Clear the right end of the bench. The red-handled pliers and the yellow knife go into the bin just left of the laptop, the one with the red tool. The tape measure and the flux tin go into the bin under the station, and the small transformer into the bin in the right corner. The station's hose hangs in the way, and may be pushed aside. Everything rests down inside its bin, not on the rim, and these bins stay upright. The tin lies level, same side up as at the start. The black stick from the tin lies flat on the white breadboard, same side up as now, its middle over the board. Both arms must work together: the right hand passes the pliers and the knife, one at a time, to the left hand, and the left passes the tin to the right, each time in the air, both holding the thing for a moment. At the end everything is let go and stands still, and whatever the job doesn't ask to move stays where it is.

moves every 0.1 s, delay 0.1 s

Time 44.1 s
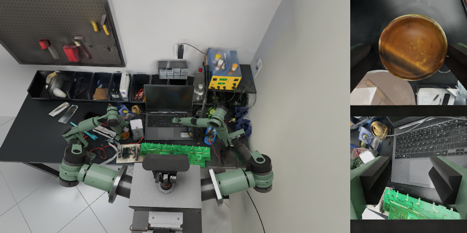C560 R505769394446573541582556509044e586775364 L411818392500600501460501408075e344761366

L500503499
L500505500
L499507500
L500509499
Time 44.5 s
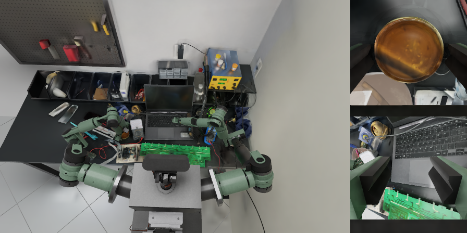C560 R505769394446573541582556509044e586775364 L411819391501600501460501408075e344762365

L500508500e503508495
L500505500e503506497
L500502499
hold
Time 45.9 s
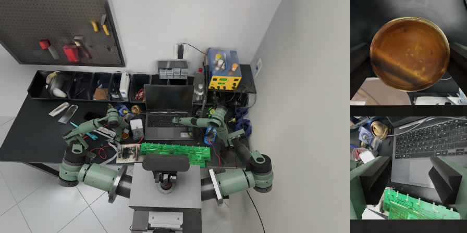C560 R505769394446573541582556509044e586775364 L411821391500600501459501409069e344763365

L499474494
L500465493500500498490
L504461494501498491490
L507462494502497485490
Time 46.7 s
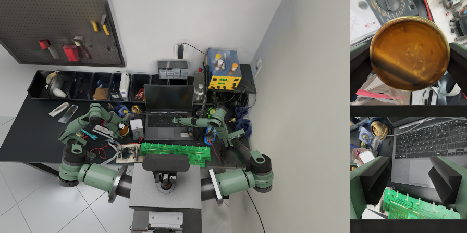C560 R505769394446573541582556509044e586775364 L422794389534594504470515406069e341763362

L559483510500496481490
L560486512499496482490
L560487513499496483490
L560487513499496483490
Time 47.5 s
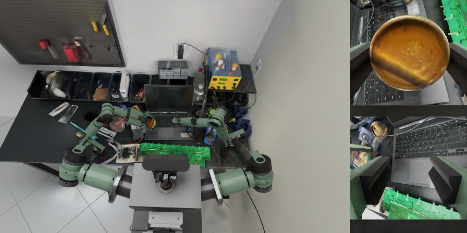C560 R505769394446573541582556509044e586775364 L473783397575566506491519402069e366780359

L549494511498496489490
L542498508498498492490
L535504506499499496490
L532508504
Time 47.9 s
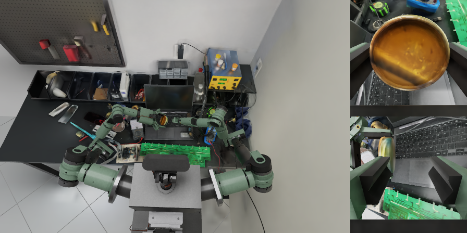C560 R505769394446573541582556509044e586775364 L491782401582557508497517402068e378785357

L523507502
L516505501
L508502501
L502500500
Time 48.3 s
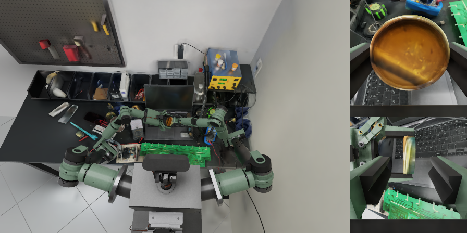C560 R505769394446573541582556509044e586775364 L498785401582557507497517401068e383786357

hold
hold
R496508502499501500500
R491515505
R487519507
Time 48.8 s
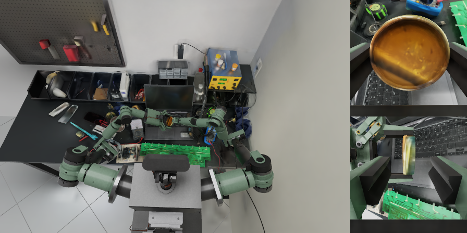C560 R503772395446574541582556507044e586777362 L498785401582557507497517402068e383785357

R486519508
R489516507e499511487
R492512506e498510488
R495506503500501501460
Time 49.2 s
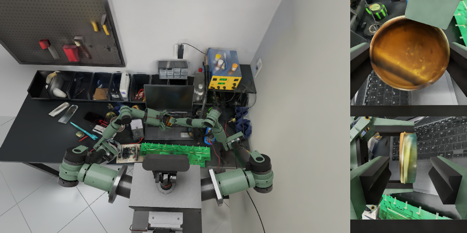C560 R499778398446574541582556507044e586780358 L498785401582557507497517402068e383785357

R498502501500500501460
R500501500500500500469
R500500500500500500483
R500500500500500500483
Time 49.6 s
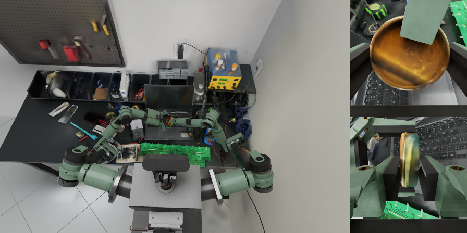C560 R498779399446573541582557507019e585782357 L498785401582557507497517401068e383786357

R500500500500500500483
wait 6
L500500500500500499514
L500500500500500499507
L501500501500500500507
L500500500500500500505
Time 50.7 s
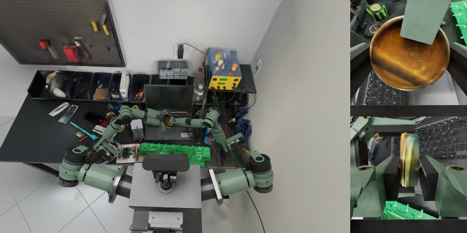C560 R498779399446573542582557507019e585782357 L499785401582557508497517402072e383786357

hold
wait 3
L492494499
L483488498
L469481497498498504500
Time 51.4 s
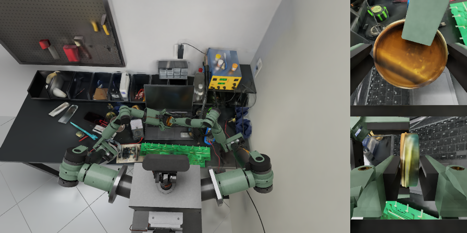C560 R498779399446573542582557507019e585782357 L495783401582557508497518402073e381784359

L457476495496496507500
R505493497 L450474494493493512500
R510487493 L445475492490490517500
R513492492495507501490 L453478494493491515500
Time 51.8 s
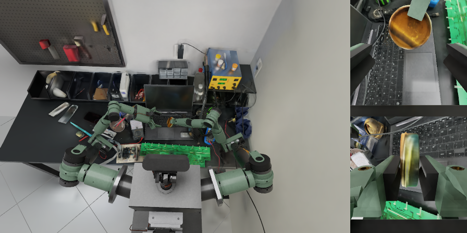C560 R500777397446574541582557507019e584781357 L475773398570571509507505400073e375775368

R513499492491513502490 L460480495495492513500
R514507491487521503490 L474486497497494509500
R517514491484529504490 L484491499499497505500
R518517489484532505490 L493496499
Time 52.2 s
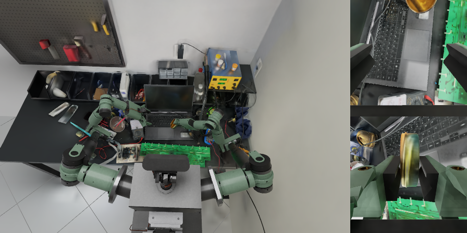C560 R507779394455578543575559471019e578782354 L463766397559580511515502401073e373764378

R519517489484535506490 L498498500
R519518488485536506490
R519517489487537506490
R520517488489537506490
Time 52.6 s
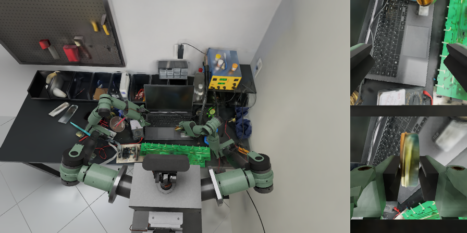C560 R515786389471584546538554425019e569786345 L462766397558581511515502401073e373763379

R521516488490537505490 Le505502500
R523516486491538505490 Le506502500
R524514485493538505490
R527513483496537503490e493505484
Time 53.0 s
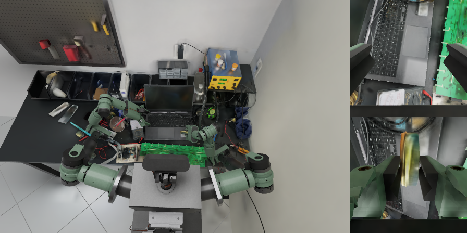C560 R525793384490588546484544412019e562788336 L462766397558581510515501401073e374763378

R529512482497538502490e494504487
R533510481498537500490
R535508478499537498490
R540504476502536496490
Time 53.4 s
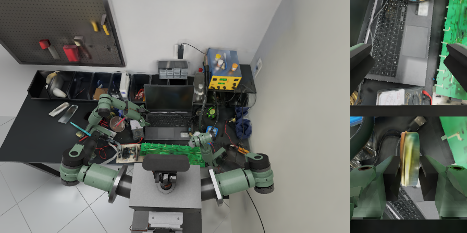C560 R539797375514589542437541434019e559790330 L462766397558581510515501401073e374763378

R543501475503534494490e494504483
R548497484505531492490e494505479
R550495492506527492490
R551491510506519492490
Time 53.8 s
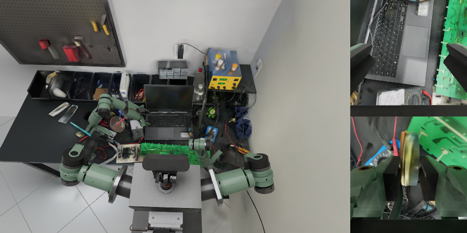C560 R559796367541584535420552471019e559792326 L462766397558581510515501401073e374763378

R551487525506512493490e511503503
R545485538505504494490e508502502
R539486544503499495490
R536485550502495498490
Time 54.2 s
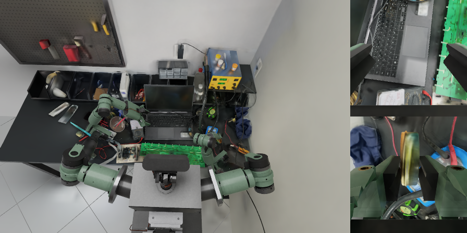C560 R578791380552578536423561481019e565792330 L462766397558581510515501401073e374763378

R534485553501492499490
R530487553500488501490e518493524
R527489554499485503490e517491523
R520493549499481506490 Le505502500
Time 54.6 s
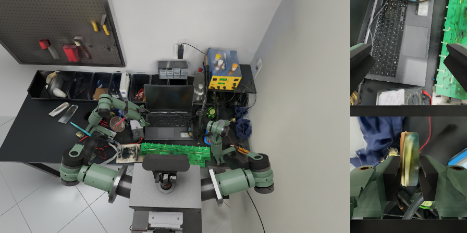C560 R592786403544578544427560467019e574789341 L462766397558581510515501401073e374763378

R513496543499478508490 Le506502500
R509498535500480508490
R506500530500482507490
R504500521501487505490
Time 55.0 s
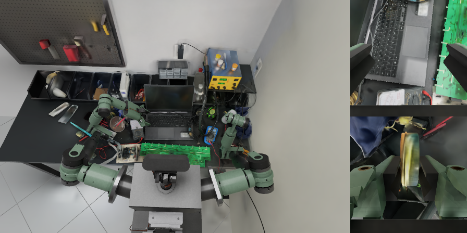C560 R596784419520582554435552445019e582787347 L462766397558581510515501401073e375764378

R502499513501492503490
R501500506500496501490
hold
hold
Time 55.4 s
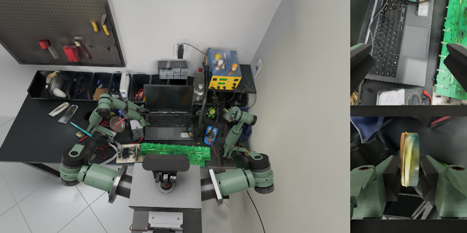C560 R597784422514582555438550440019e585787348 L462766397558581510515502401073e376764378

hold
R500500503501499500490e499501499
R498500510502495498490e498502496
R494502519503490496490e495503494
R490503527505486495490e493504491
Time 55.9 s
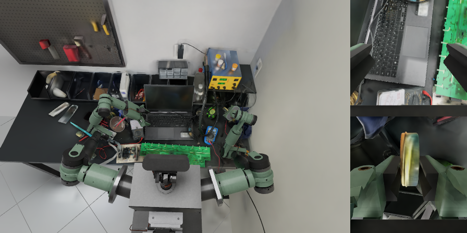C560 R596784427512580559444555437019e584787347 L462766397558581510515502401073e376764378

R487504533506483494490e491505489
R484505537508482493490e490506487
R481505539510481493490e489506485
R480506539510481492490e488506484
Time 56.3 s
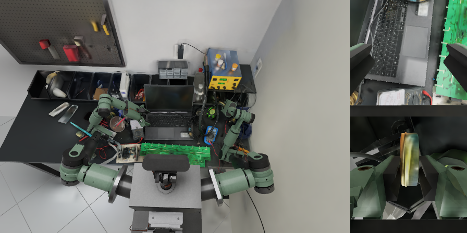C560 R591785443503572570470567432019e580789343 L462766397558581510515502401073e376764378

R480506538511483493490e488505485
R482505535512486493490e489505484
R484506531512488494490e489505483
R487506526511490495490e490504485
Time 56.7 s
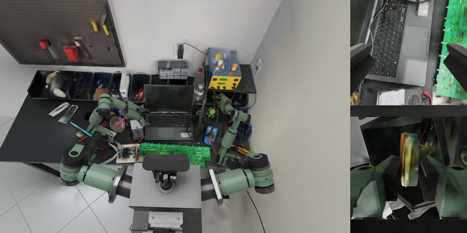C560 R584787459494559581495581441019e575791337 L462766397558581510515502401073e376764378

R490505521510493495490e491503487
R494504516508495496490e492502489
R496504512506497497490e494501493
R498502506503499499490e497501495
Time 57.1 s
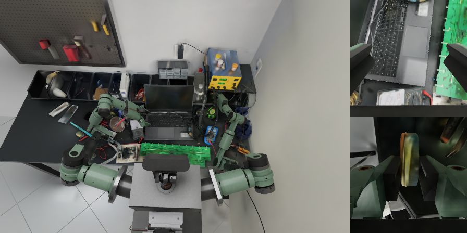C560 R581789466491549587505587451019e572792332 L462766397558581510515502401073e376764378

Re499500498
hold
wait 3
R499506510
R497512519
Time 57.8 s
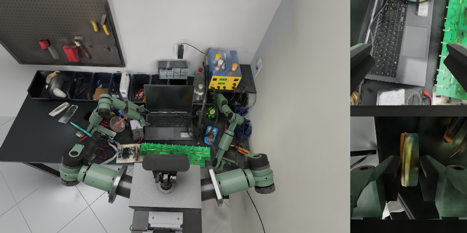C560 R580791468491549587505587452019e573792333 L462766397558581510515502401073e376764378

R496517526e519500511
R496519532e523499515
R498521533
R497520534
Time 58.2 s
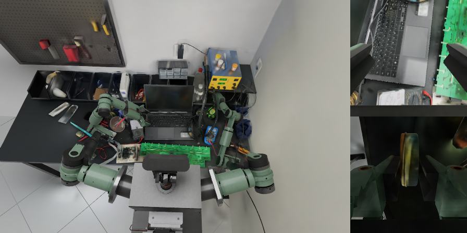C560 R579800480491549586505587451019e578792337 L462766397558581510515502401073e376764378

R496517526499499499490
R498512521e510494515
R498511516499500500490e510495513
R499511514498500500490
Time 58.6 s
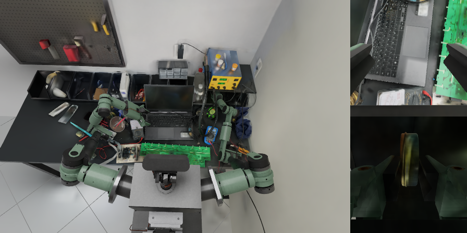C560 R578807490490551586506586450019e580789344 L462766397558581510515502401073e376764378

R499510511497500500490
R499508510
R499504506499500500516
R500501501499500500516
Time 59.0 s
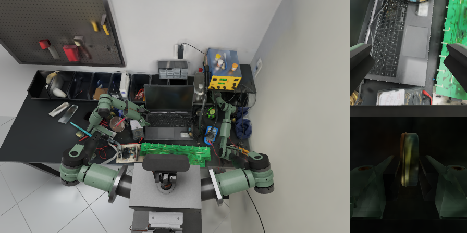C560 R577809494490552585506585448019e582787347 L462766397558581510515502401073e376764378

R501500500500500500514
R500500500500500500505
hold
hold
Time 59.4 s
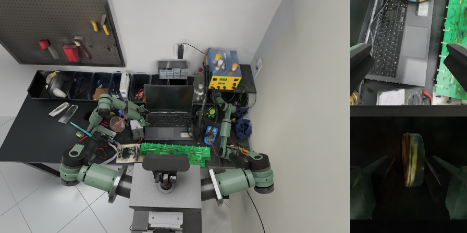C560 R577809494490553585506585448032e582787347 L462766397558581510515502401073e376764378

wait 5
R501494493501500500500
R502488486502500500500
R504485480503500500500
R504482475504501500500
R504482473503501500500
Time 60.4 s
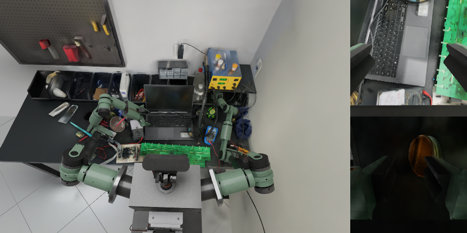C560 R579801487491548587506588453032e582790341 L462766397558581510515502401073e376764378

R503484472502500500500e509511480
R506482465501500500505e513512478
R509481460500500500505
R512485458496499497512
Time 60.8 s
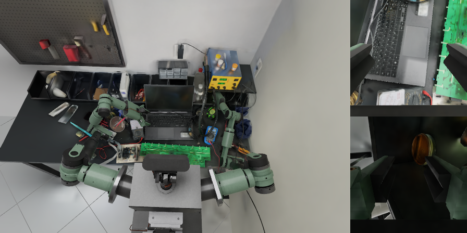C560 R581793472491546588506589454035e584794333 L462766397558581510515502401073e376764378

R513489457493498493510
R514496464489497489518
R514503470486495487514e519493523
R511501481489496491513e516492521
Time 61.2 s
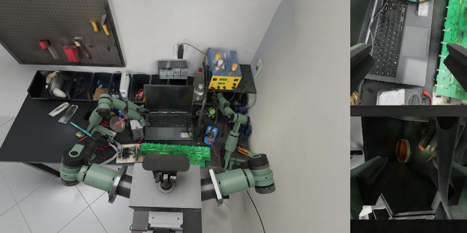C560 R586793455494562578519578440054e588795333 L462766397558581510515502401073e376764378

R507500489493498494507
R504500495497499497500
hold
hold
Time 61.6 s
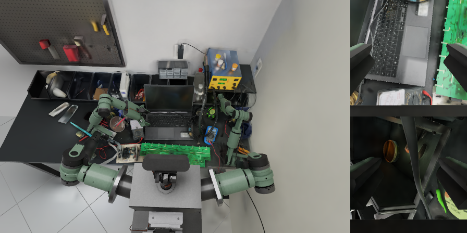C560 R587793453496567574525573436059e591793338 L462766397558581510515502401073e376764378

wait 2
R500500500499499499500e499499502
R500503500498498496500e497498504
R500505500497495493500e495497506
R501507500496492491500e493495509
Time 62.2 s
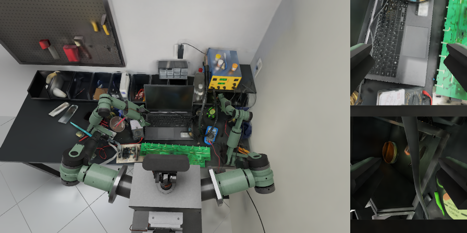C560 R588793453497569573532570436059e590792339 L462766397558581510515502401073e376764378

R500508500494491489500e491493511
R499509499493489487500e489491514
R497509498492486486500e488490514
R496510496491484485500e487489516
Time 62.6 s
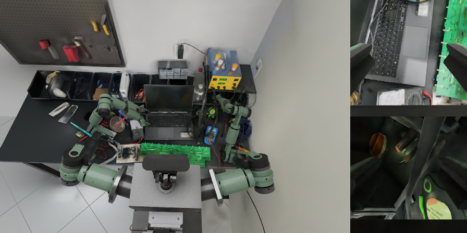C560 R588797452499576565555554437059e586789345 L462766397558581510515502401073e376764378

R495509495491482485500e486488516
R494509494490481486500e485487516
R492507493490481487500e485486517
R491505491490481488500e486486515
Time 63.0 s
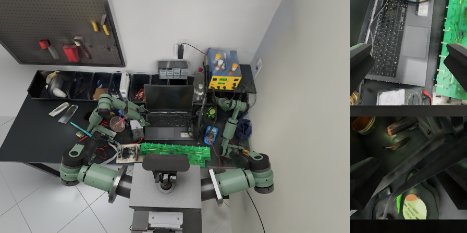C560 R586801450501585553581531449059e581784351 L462766397558581510515502401073e376764378

R491504490490480489500e487486515
R490502490491481491500e487486513
R491501491492483492500e489487511
R492500491493484493500e491489510
